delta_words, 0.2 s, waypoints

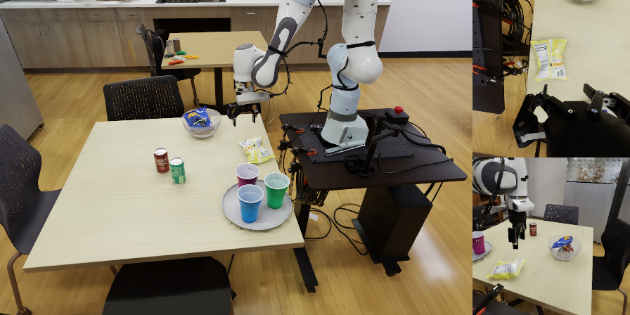R 36 717 1216, 2 100 -1, -95 1 -32, 87. Camera 859, 0 60 80, 100 0 0

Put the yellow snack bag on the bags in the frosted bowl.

R right 31 down 2 near 23 tipleft 1
